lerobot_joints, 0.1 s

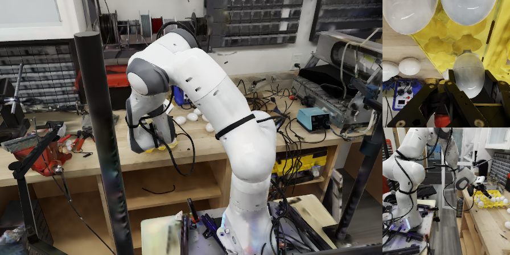R joints 63 41 -30 -132 36 209 11, 610 221 85, 76 -6 -65, 7 100 -1, 44. Camera -585 289 772, 84 -17 -51, -20 -98 0
{"j1.pos": 63.3, "j2.pos": 40.8, "j3.pos": -30.1, "j4.pos": -131.8, "j5.pos": 36.3, "j6.pos": 209.2, "j7.pos": 11.3, "grip.pos": 50}

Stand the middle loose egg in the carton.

{"j1.pos": 62.8, "j2.pos": 41.4, "j3.pos": -30.0, "j4.pos": -131.4, "j5.pos": 35.5, "j6.pos": 209.7, "j7.pos": 12.1, "grip.pos": 4}
